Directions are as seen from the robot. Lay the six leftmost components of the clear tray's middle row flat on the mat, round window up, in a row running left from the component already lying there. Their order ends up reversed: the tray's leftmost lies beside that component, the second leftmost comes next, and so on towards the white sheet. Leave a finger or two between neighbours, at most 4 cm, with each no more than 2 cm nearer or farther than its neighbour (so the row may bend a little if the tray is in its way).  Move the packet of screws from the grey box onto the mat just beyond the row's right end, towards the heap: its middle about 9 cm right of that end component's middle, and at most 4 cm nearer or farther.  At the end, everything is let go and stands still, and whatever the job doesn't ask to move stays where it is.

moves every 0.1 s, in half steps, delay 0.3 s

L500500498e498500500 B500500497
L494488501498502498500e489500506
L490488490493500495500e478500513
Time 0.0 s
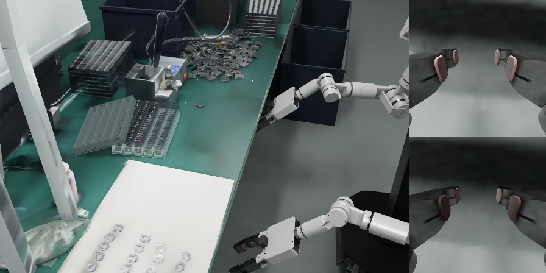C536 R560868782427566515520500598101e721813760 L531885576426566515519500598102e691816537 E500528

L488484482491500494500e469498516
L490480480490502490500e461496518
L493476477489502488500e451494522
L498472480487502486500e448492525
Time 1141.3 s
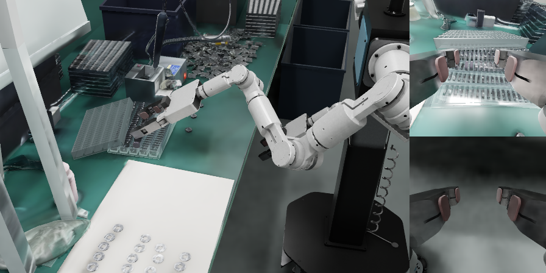C536 R577900771427567515520499598101e710772723 L439775646419556515515496599101e565747564 E500528

L496502501
hold
hold
L504500499
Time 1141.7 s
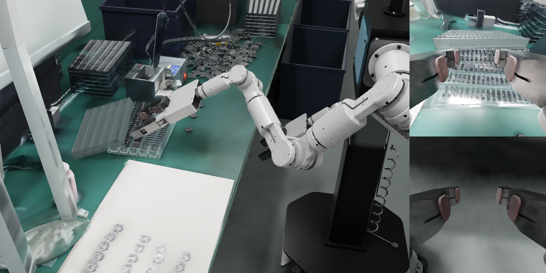C536 R576900771427567515520499598101e710772723 L439776646419556515515496599101e565747564 E500528

L506498499
hold
hold
L498502500
L496502501
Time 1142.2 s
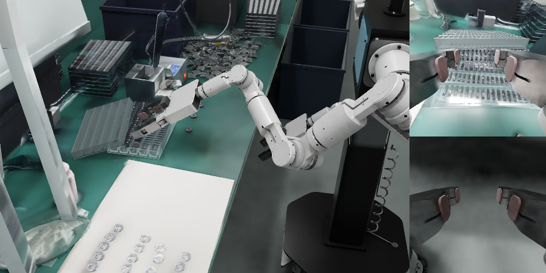C536 R576900771427567515520499598101e710772723 L439776646419556515515495599101e566747564 E500528

L496502499
hold
hold
L502498500
L504498499
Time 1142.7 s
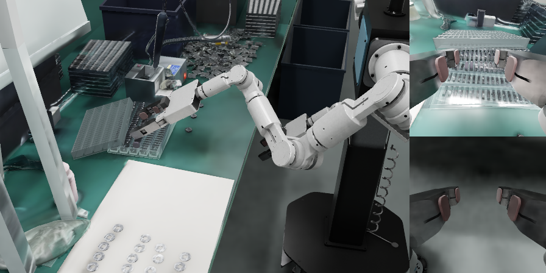C536 R576900771427567515520499598101e710772723 L439776646419556515515495599101e566747564 E500528

hold
hold
L498502500
L496502501
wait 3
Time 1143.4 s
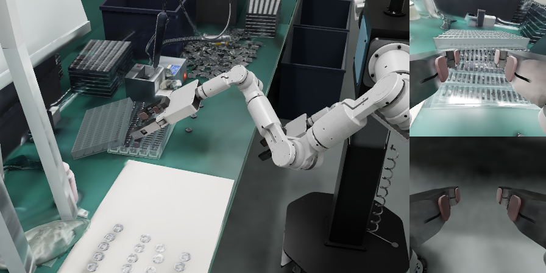C536 R576900771427567515520499598101e710772723 L439776646419556515515495599101e565747564 E500528

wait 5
L500500500
L498496500
L494490501
L492486502
L492486502
L494484501
L494484501
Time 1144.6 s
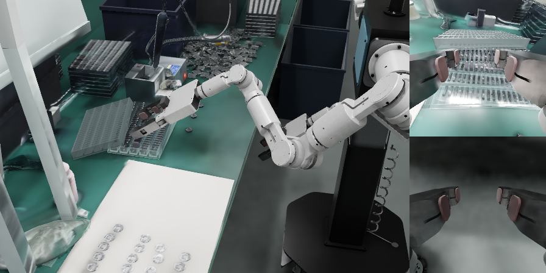C536 R576900771427567515520499598101e710772723 L439776646419557515514495599101e565746564 E500528

L500490502
L504494499
L504496499
L504498499
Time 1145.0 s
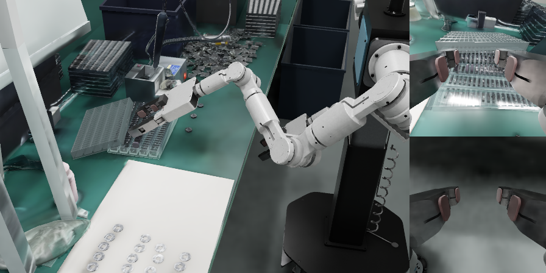C536 R576900771427567515520499598101e710772723 L437773645419557514514495599101e564745564 E500528

L504498501
L504498501
L504498499
L504500499
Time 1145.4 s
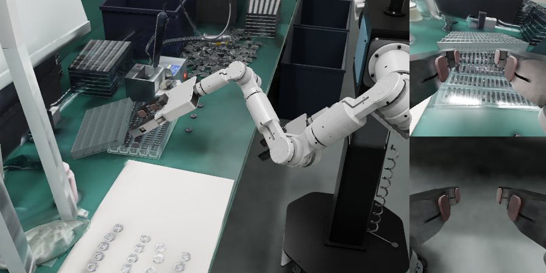C536 R576900771427567515520499598101e710772723 L438773645419557514513495599101e564745564 E500528

L504500499
L506500499
L506500501
L504502499
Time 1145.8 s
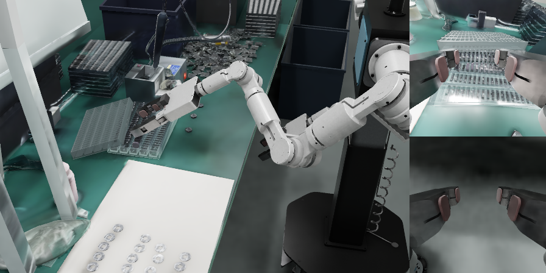C536 R576900771427567515520499598101e710772723 L439773645419558514514495599101e565746564 E500528

L502500500
hold
hold
hold
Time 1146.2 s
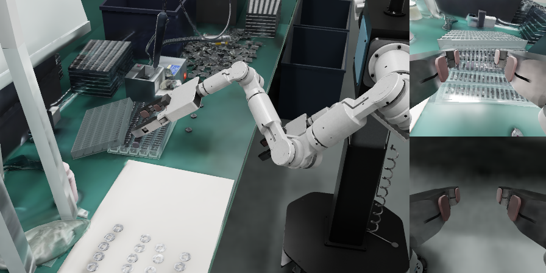C536 R576900771427567515520499598101e710772723 L440773645419557514514495599101e565746564 E500528

hold
L498502502
L499504504
L500504502
L500502502
L500504502
L500504500
L500504500
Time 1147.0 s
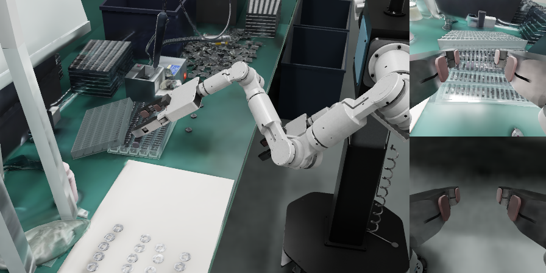C536 R576900771427567515520499598101e710772723 L440773645419557514514495599101e565746564 E500528

L500504500
L500504500
L500506500
L500506500
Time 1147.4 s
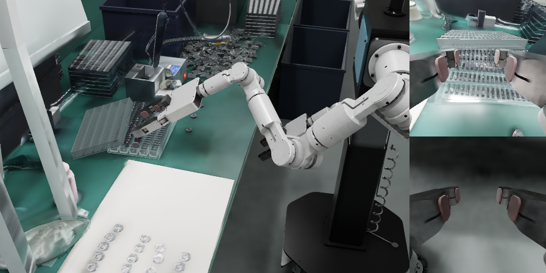C536 R576900771427567515520499598101e710772723 L441774645419557514514495599101e565747564 E500528

hold
L500502500
L500504500
hold
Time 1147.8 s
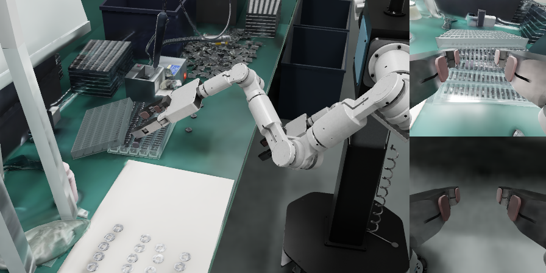C536 R576900771427567515520499598101e710772723 L440775645419557514514495599101e566747564 E500528

hold
hold
hold
L498502500
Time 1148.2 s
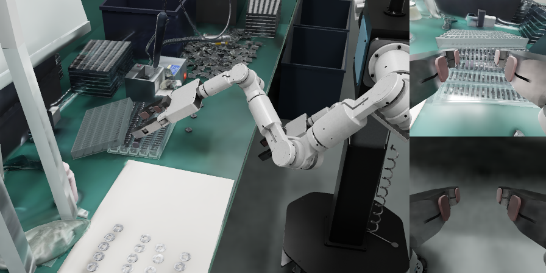C536 R576900771427567515520499598101e710772723 L440775645419557514514495599101e565747564 E500528

L496504503499500496500
L494504501498500492500
L494500501498500492500
L494498501499498494500
L494500501501498494500
L496500503500500492500e480472500
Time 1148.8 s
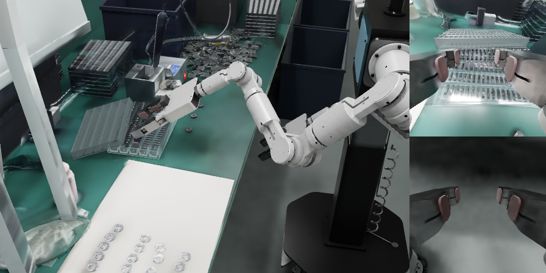C536 R576900771427567515519499598101e710772723 L439775646421560514514496599101e563743566 E500528

L496500501498500492500e477468496
L494498499
L494500501
L496502501
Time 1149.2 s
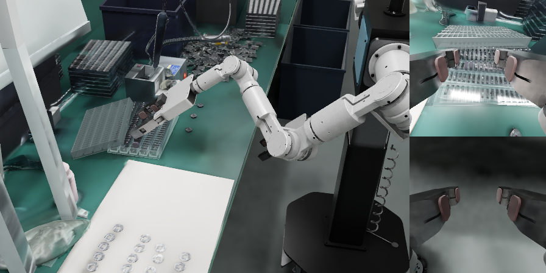C536 R576900771427567515519499598101e710772723 L438775646425564513514496599101e561740567 E500528

L498502502
L498502500
hold
L502500500
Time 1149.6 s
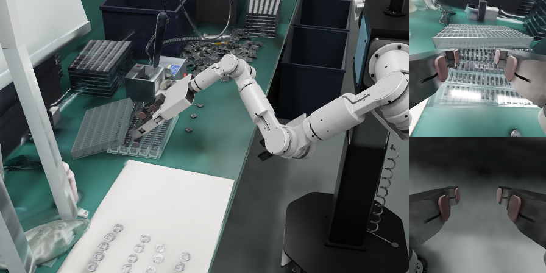C536 R576900771427567515519499598101e710772723 L438776646425565513513496599101e560738567 E500528

L504498499
hold
Le494496491
L498502500e494496491
L496502501
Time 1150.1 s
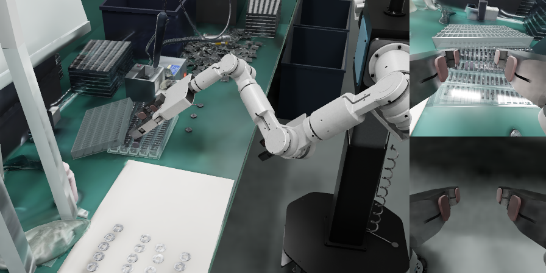C536 R576900771427567515519499598101e710772723 L438776646425565513513496599101e560738567 E500528

hold
hold
L502500500
L504498499
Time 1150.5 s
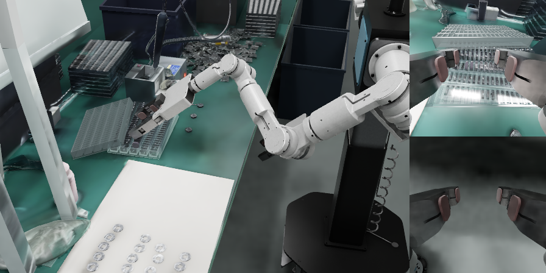C536 R576900771427567515519499598101e710772723 L438776646425565513513496599101e560737566 E500528

hold
hold
L498504500
L496504501
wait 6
L502500500
L502498498
L498494498
L494490501
L493486503
L492486502
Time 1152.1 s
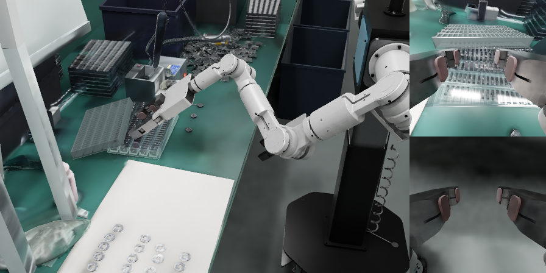C536 R576900771427567515519499598101e710772723 L438776646425565513514496599101e559737566 E500528

L492486502
L494484501
L500490500500500502500
L504494499
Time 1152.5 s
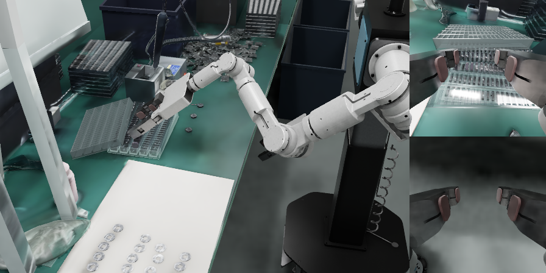C536 R576900771427567515519499598101e710772723 L437774645425565512513496599101e559736567 E500528

L506500499501500504500
L506498501
L506500499e498502490
L506498499
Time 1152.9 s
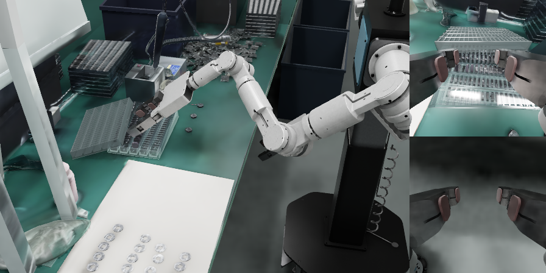C536 R576900771427567515519499598101e710772723 L437773645424564513513495599101e559736567 E500528

L504496497498500502500
L504498501
L504498501500502502500
L504500499501502504500
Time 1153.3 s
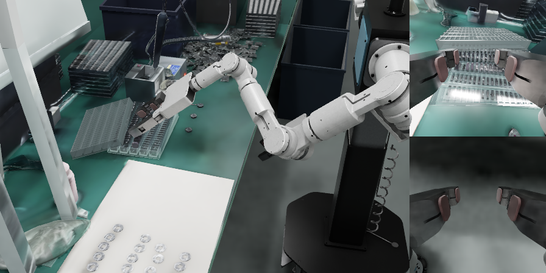C536 R576900771427567515519499598101e710772723 L438773645424563513513496599101e559737565 E500528

L504500497
L506502499500500502500
L506500501
L506502499501500504500
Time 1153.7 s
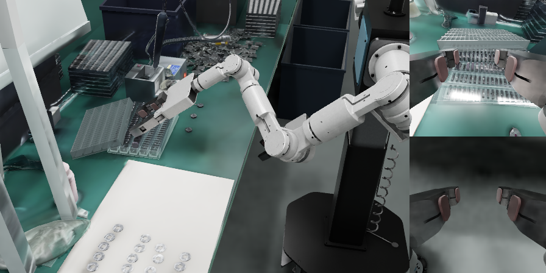C536 R576900771427567515519499598101e710772723 L439773645423562513513496599101e560739564 E500528

L504500499e515520501
L504504499e511514506
L502502502
hold
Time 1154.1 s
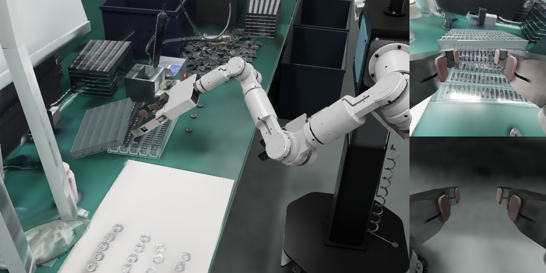C536 R576900771427567515519499598101e710772723 L440773644421560513513496599101e561741563 E500528

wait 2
L499502504
L499504506
L499502504
L497502505
L497502505
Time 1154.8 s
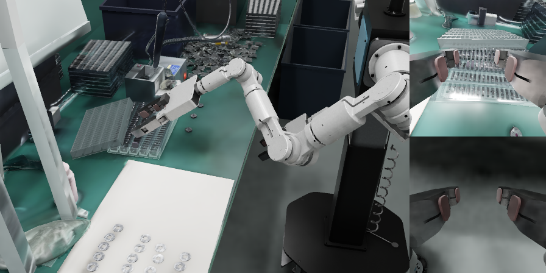C536 R576900771427567515519499598101e710772723 L440773645421560514513495599101e562742564 E500528

L498502502
L500504500
L500506500
L500506500
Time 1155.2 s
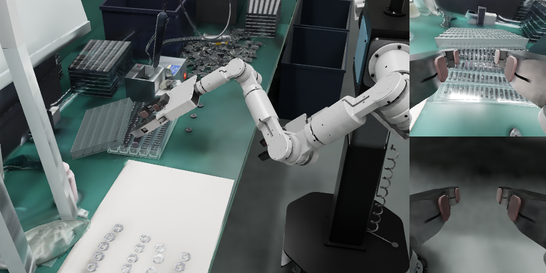C536 R576900771427567515519499598101e710772723 L440774646421560513513496599101e562742565 E500528

L500504500
L500504500
L500504500
hold
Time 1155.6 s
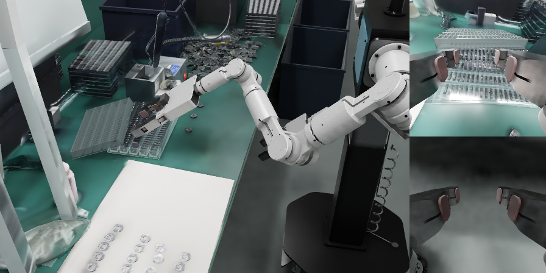C536 R576900771427567515519499598101e710772723 L440774646421560514514495599101e562742565 E500528

L500504500
L500506500
hold
hold
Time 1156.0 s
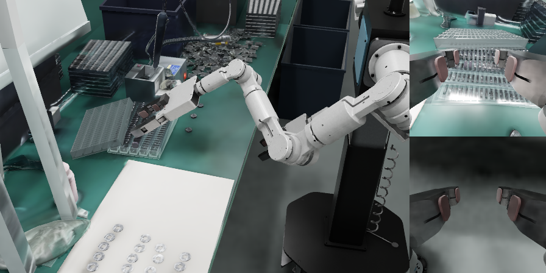C536 R576900771427567515519499598101e710772723 L439774646421559514514495599101e562743565 E500528

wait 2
L500502498
L499502494499500496500
L499502494
L496500499501498496500
L496502501499500494500
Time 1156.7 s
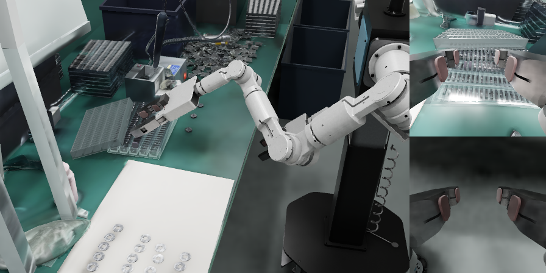C536 R576900771427567515519499598101e710772723 L439775647421560514515496599102e562742565 E500528

L496500501499500494500
L496500501499500494500
L496500501499500494500
hold
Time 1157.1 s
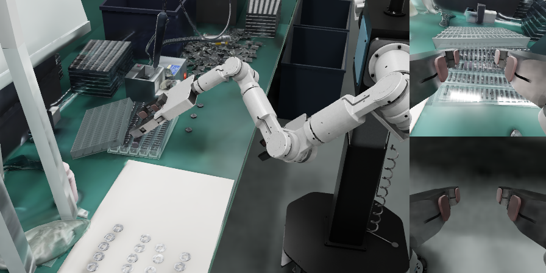C536 R576900771427567515519499598101e710772723 L438775646423563513514496599101e561740566 E500528

L498500500
L498502500e491488496
L498502500e491486494
L496500499
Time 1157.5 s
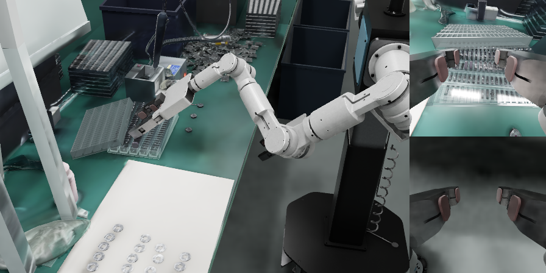C536 R576900771427567515519499598101e710772723 L438776646425565513514496599102e559737567 E500528

hold
hold
L502498500
L504498499
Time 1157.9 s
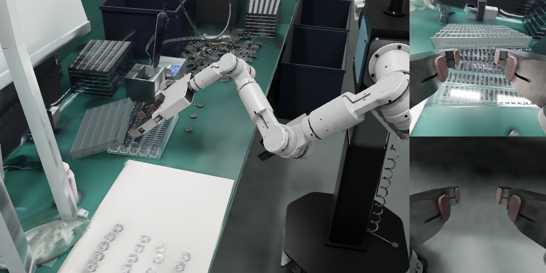C536 R576900771427567515519499598101e710772723 L438776647425565513514496599101e558735567 E500528

hold
hold
L498500498
L498502500
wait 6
L498500498498500492500
L498498498497500486500
L498494498500498492500
L498496500
L498500500
L496502501
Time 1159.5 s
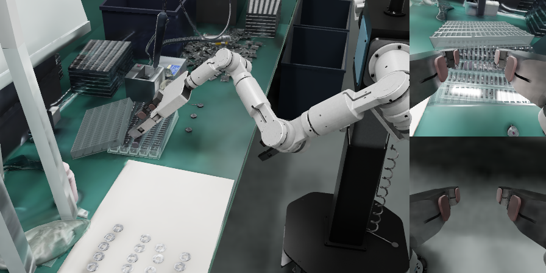C536 R576900771427567515520499598101e710772723 L438776646429570512514496599101e557732568 E500528

hold
Le495496493
L502500498499500496500e489482496
L501498496498500492500
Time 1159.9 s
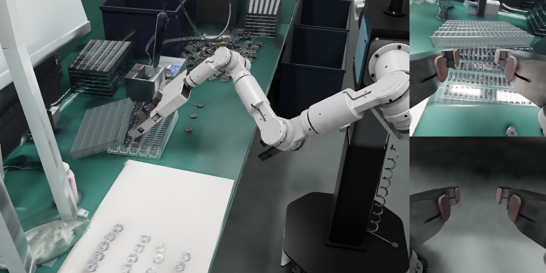C536 R576900771427567515519499598101e710772723 L437776646429570512513496599101e556730569 E500528

L498496498
L498496500
L498500500
L498502500
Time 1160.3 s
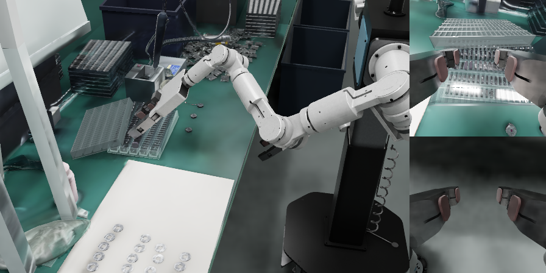C536 R576900771427567515519499598101e710772723 L437776646432572512513496599101e555728569 E500528

hold
hold
hold
hold
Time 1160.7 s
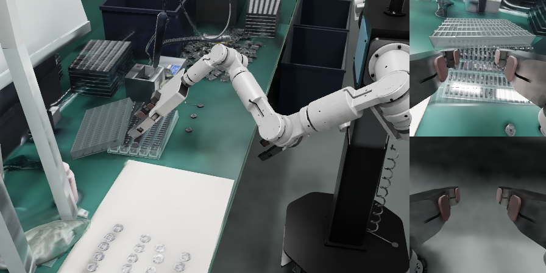C536 R576900771427567515519499598101e710772723 L437776646432572512513496599101e555727569 E500528

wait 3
L502500500
L498496498
L492492500
L490488502
L490488502
L492486502e489480496
L494486501e489480494
L496480491501500516492
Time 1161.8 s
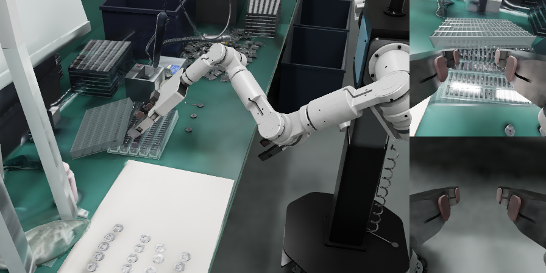C536 R576900771427567515519499598101e710772723 L436776646433573512512496599101e554726569 E500528

L505480485504502530492
L512496479502502530491
L511500475502502530492e549600451
L509502474502502530487e561600457
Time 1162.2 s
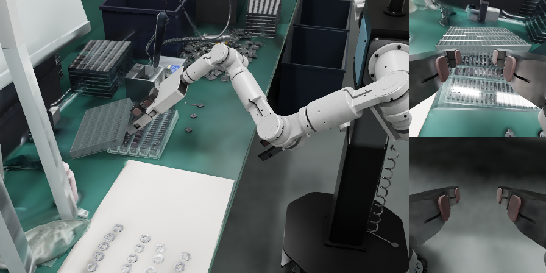C536 R577900771427567516520499598101e710772723 L435771646425565513514496599091e556731565 E500528

L511512475501502526489
L511512482499502516500
L507510484499502515488e546550487
L503508483499500516487e555556491
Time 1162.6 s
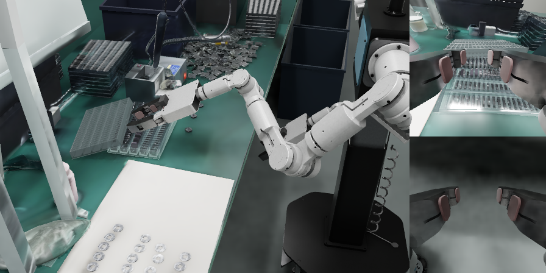C536 R577900771427567516520499598101e710772723 L436770641412545515515498599065e565749555 E500528

L506514480500500512500
L505510485500502512500
L502504489500500508500e534528497
L502506489498500509486e538530505
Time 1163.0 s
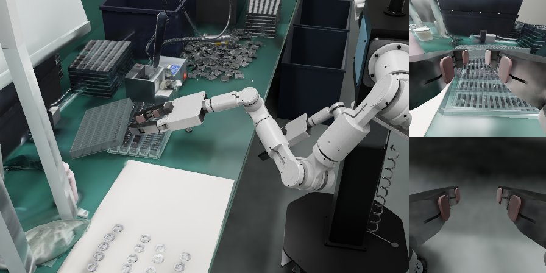C536 R577900771427567515520499598101e710772723 L437771637407534516517499599051e574759550 E500528

L502506491500500510487
L502506489500500510500
L502506489500500508506
L502504489500502508505e529520492
